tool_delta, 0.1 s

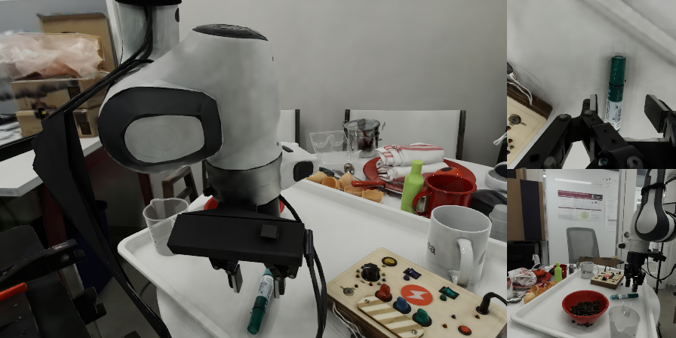R -16 347 389, 2 100 10, -97 -1 24, 50. Camera 403, -3 39 92, 100 6 0

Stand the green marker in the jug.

R500499503501500501500
